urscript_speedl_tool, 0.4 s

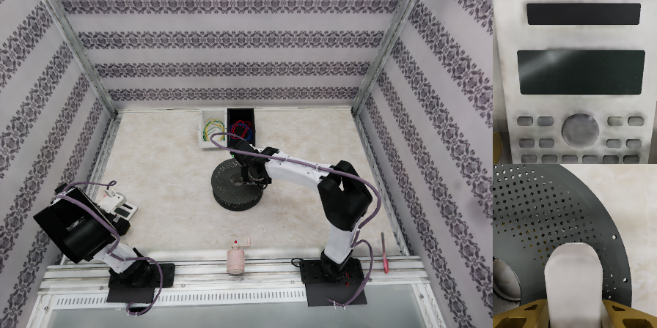R 42 827 507, -1 91 41, 100 0 3, 29. L -462 901 361, 10 98 19, 91 -1 -42, 92. Camera 916, 1 82 57, 100 -1 0

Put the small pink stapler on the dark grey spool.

speedl(in_tool([-0.002, 0.001, 0.001, 0.00, -0.01, -0.01]), a=5) # right
rq_move(111) # right
speedl(in_tool([0.000, 0.000, 0.000, 0.00, 0.00, 0.00]), a=5) # left
rq_move(117) # left
